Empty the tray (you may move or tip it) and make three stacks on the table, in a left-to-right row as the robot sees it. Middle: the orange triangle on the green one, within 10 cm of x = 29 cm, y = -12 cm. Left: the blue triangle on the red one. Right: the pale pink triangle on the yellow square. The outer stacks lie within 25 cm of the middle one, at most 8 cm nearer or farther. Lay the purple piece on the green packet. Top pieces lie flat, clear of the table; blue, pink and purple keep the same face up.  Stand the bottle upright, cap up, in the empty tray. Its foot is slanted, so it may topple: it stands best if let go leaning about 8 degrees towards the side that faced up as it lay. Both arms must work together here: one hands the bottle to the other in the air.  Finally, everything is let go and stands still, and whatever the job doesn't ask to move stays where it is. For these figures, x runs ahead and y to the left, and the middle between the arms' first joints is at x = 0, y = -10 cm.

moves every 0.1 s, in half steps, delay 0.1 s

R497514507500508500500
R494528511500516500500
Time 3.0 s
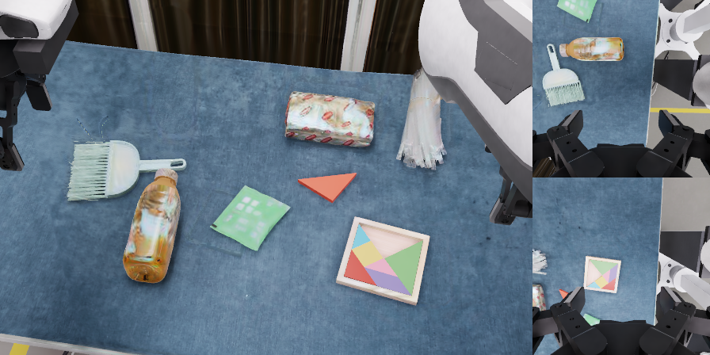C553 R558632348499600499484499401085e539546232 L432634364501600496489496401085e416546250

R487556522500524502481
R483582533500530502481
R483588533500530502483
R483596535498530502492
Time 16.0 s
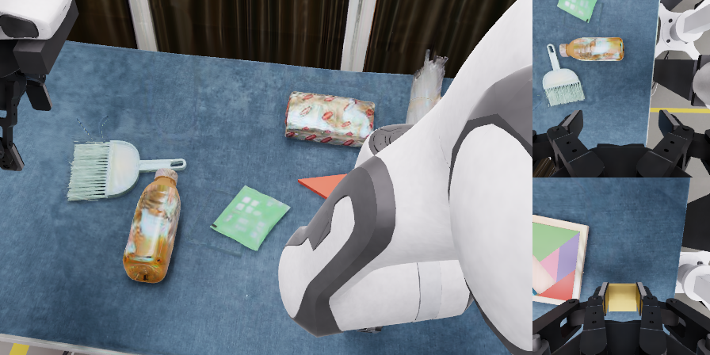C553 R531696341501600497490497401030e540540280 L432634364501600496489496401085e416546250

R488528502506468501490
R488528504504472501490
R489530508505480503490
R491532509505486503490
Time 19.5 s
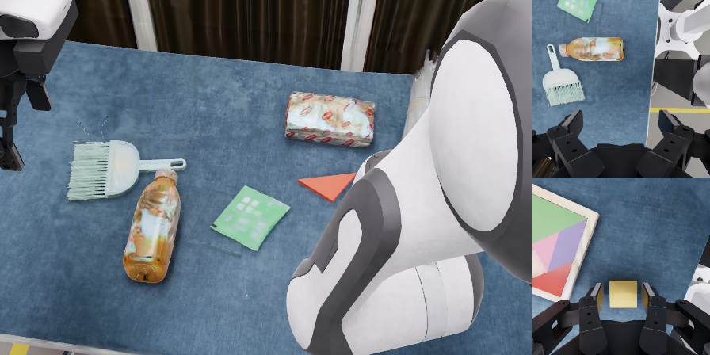C553 R530702342500600500510500400044e541542290 L432634364501600496489496401085e416546250

R513446516498468500525
R516444528498458502525
R519456542496452503522
R520472550494448503514
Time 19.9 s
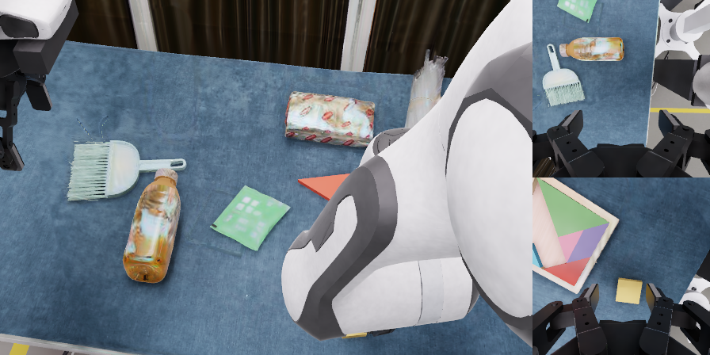C553 R532695345500600501526501404059e541540282 L432634364501600496489496401085e416546250

R519488556495448505506
R519498558493446505500
R519506558490446503500
R517512560488446504500
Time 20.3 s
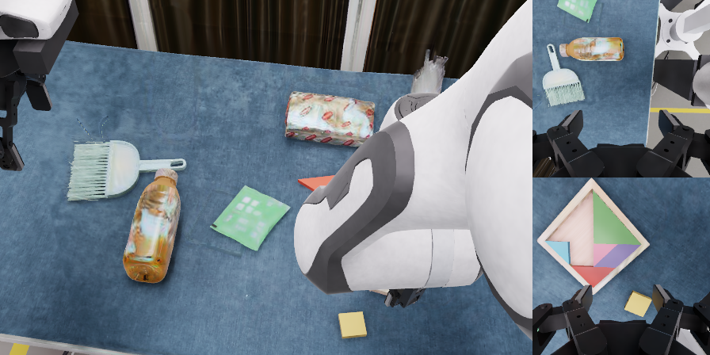C553 R536691353499600502552503415069e542540281 L432634364501600496489496401085e416546250

R518516562488446504500
R520518564488446504500
R522528563488446504500
R520536562490448502500
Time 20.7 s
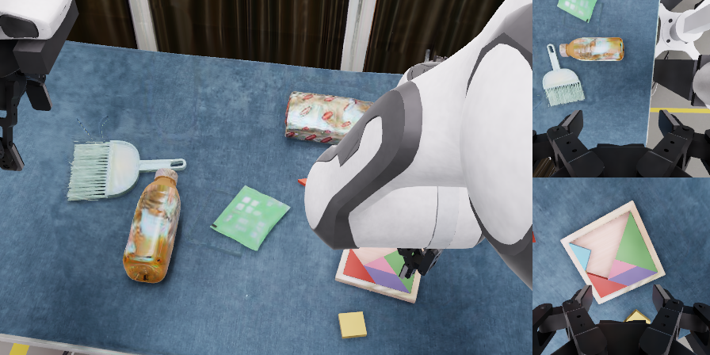C553 R539691361498600500574502432069e543541287 L432634364501600496489496401085e416546250

R513536547490462502500
R510544537490460502500
R507544529488458502500
R503540522490466502500
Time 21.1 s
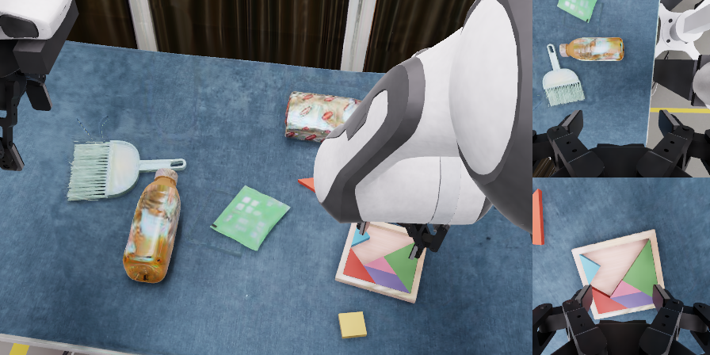C553 R542694368498600498587501451069e544544295 L432634364501600496489496401085e416546250

R501538518490470502500
R498536512492474501500
R496530511492480501500
R493528509494488501500
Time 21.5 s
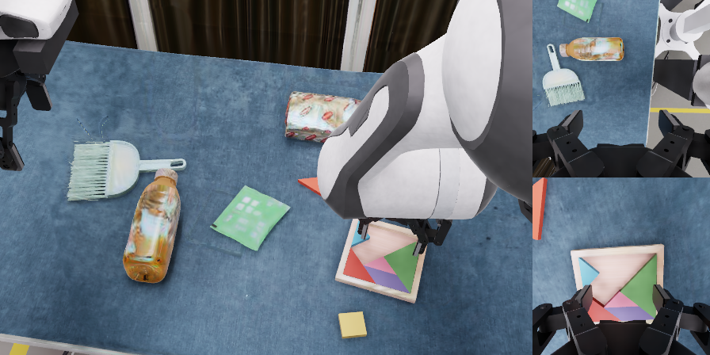C553 R543698370498600496594500465069e545546301 L432634364501600496489496401085e416546250

R492526511494494501500
R491526509494496501500
R491524509
R491524507
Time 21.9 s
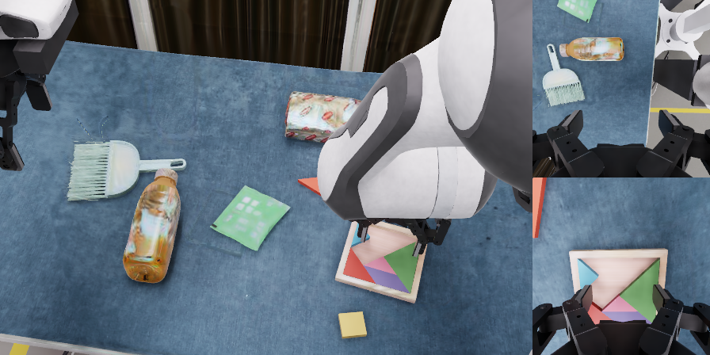C553 R543700371499600495595499468069e545547303 L432634364501600496489496401085e416546250

R491524507
R491524505
R491524505
R491520505
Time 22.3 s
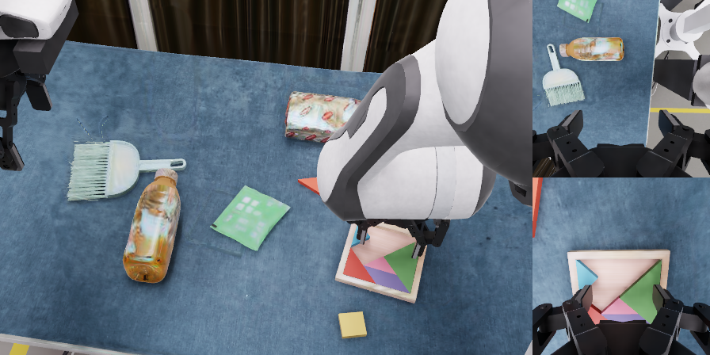C553 R543701370499600494595499469069e545548304 L432634364501600496489496401085e416546250

R491518507
R491516509
R491514509
R491514509
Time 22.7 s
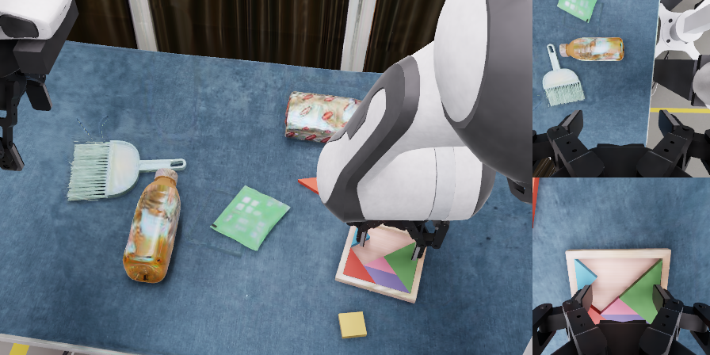C553 R543702370499600493595499469069e545548305 L432634364501600496489496401085e416546250

R493512507
R495510507
R499506504
R500504502
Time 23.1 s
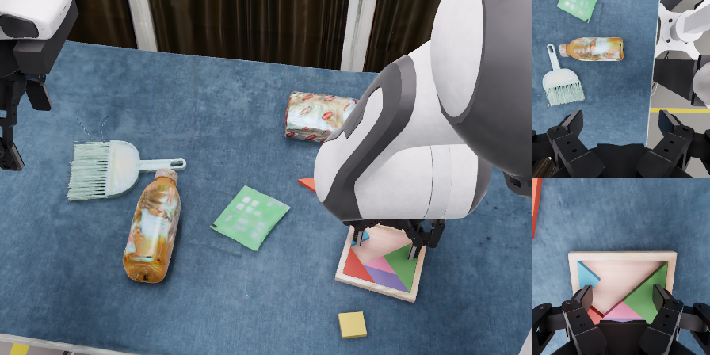C553 R542703371498600493595499469069e545549307 L432634364501600496489496401085e416546250

R500504500
R500504498
R500504498
R500504498
R500504498
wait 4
R505508493
R508514487
R510514484500502500495
R511514482500502500495
R515512481500502500491
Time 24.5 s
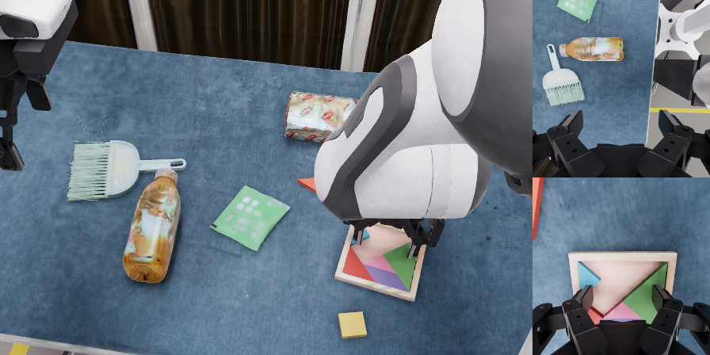C553 R542703372498600493595500469066e546549307 L432634364501600496489496401085e416546250

R517510479500502500495
R517508477498500500492
R515506477498500500495
R514504476498498500491
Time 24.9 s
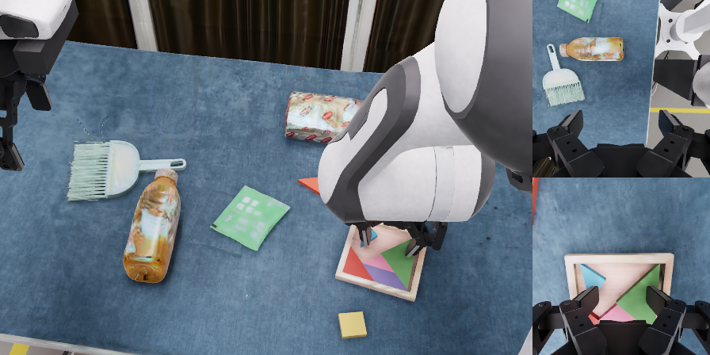C553 R544704372498600494595500468056e546549307 L432634364501600496489496401085e416546250

R512500476498498500495
R510476474
R508450472
R496436484500498500500
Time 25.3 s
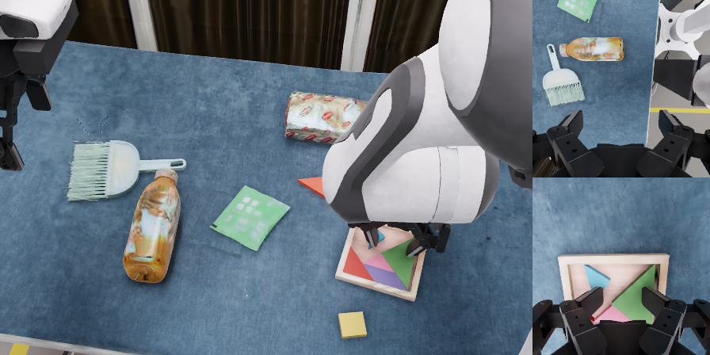C553 R545704371498600494595500468049e547549307 L432634364501600496489496401085e416546250

R485426496502498500500
R475438508504498497500
R469454511504500497500
R469470511504502497500
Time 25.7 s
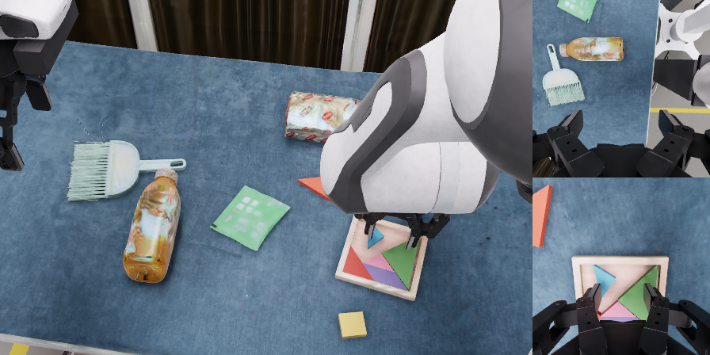C553 R544699374498600497595501469049e546548304 L432634364501600496489496401085e416546250

R475476506
R481486505504502497487
R486494504504502497487
R489498506504502497490
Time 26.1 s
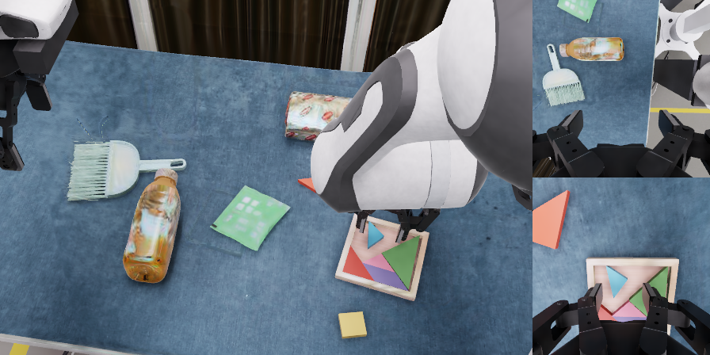C553 R541698375499600498595501469042e545547304 L432634364501600496489496401085e416546250

R490504503
R492506501
R494504501
R494502501
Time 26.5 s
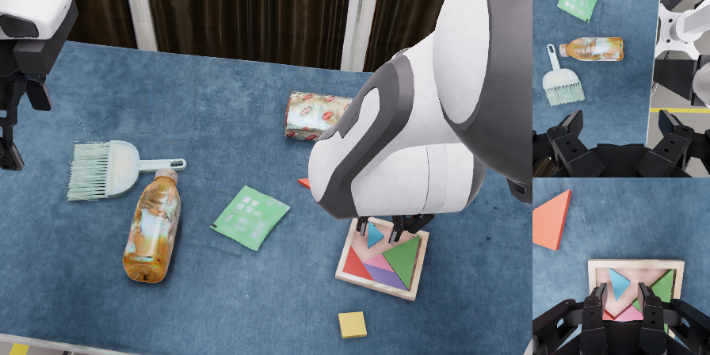C553 R540700376499600499595501470036e545548305 L432634364501600496489496401085e416546250

R496496503
R496494503
R496490503
R496490503
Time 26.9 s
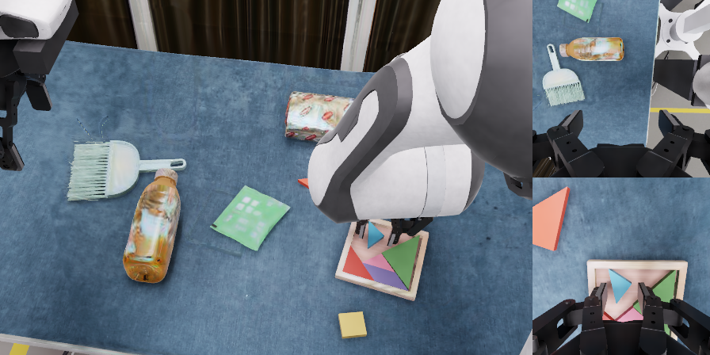C553 R540701376499600499595501470036e545549307 L432634364501600496489496401085e416546250

R496490503
R496490503
R498492500
R500492500
R502492498
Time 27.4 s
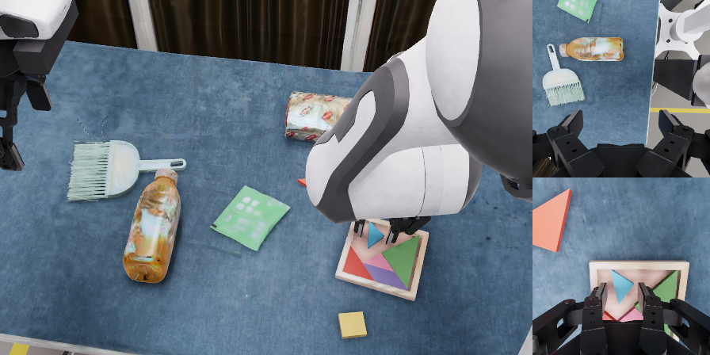C553 R539701376499600499595500469036e545549307 L432634364501600496489496401085e416546250

R502492498
R502492498
R502492498
R502492498
R501494496
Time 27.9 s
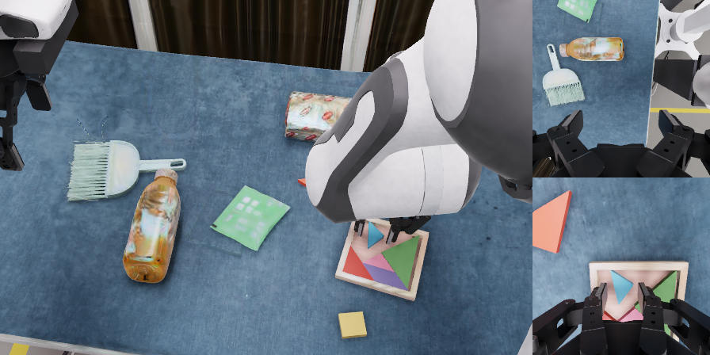C553 R539701377500600500595500468036e544549307 L432634364501600496489496401085e416546250

R501496494
R501498494
R501500492
R501500492
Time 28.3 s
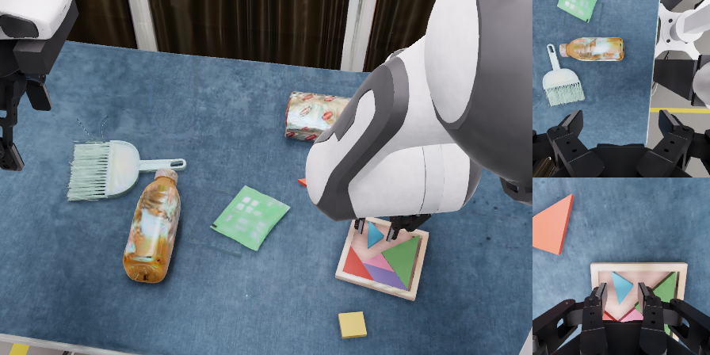C553 R539700377500600500595500468036e544549306 L432634364501600496489496401085e416546250

R501500492
R499500494
hold
hold
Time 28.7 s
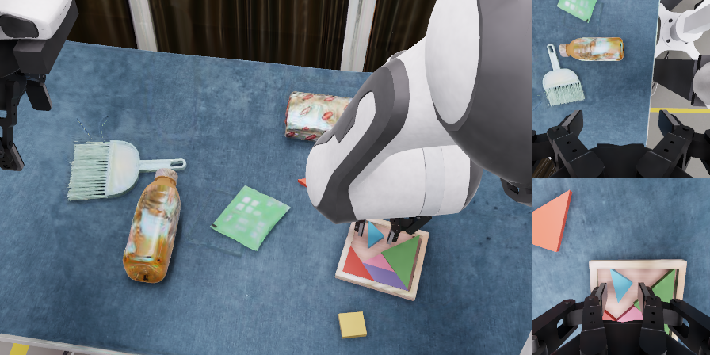C553 R539700376500600500595500468036e544548306 L432634364501600496489496401085e416546250

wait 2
R502500502500488498500
R502502502500478498500
R505502503500468500500
R507504503498462500500
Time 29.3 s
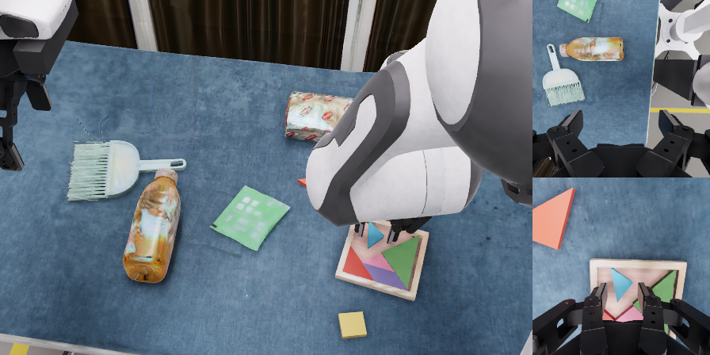C553 R539700376501600500596499473036e544548306 L432634364501600496489496401085e416546250

R507506503498470502500
R507506503498480502500
R505512505498488502500
R503516506498492502500
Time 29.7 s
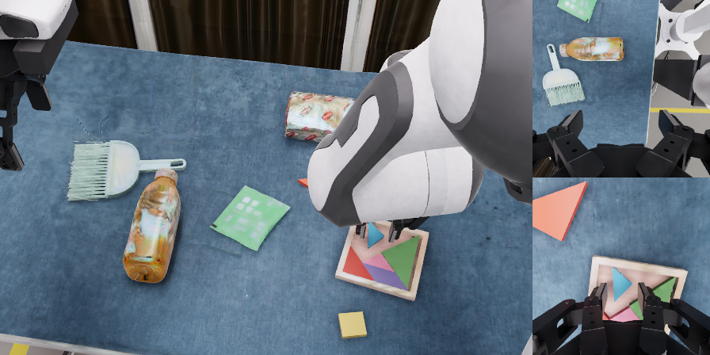C553 R540700376501600500599499485036e545548306 L432634364501600496489496401085e416546250

R501522506498494502500
R501526506
R501528506
R501530508
